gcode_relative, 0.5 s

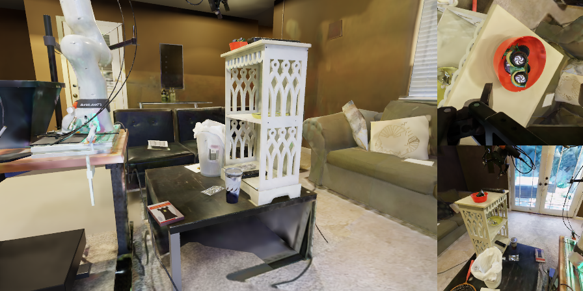R 627 68 913, 51 28 -81, 64 51 57, 83. Camera 184 -1166 517, 31 93 -21, 95 -32 0

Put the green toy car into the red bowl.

G91 G1 X-9.3 Y-1.0 Z1.9 A0.0 B0.0 C0.0 S83.6
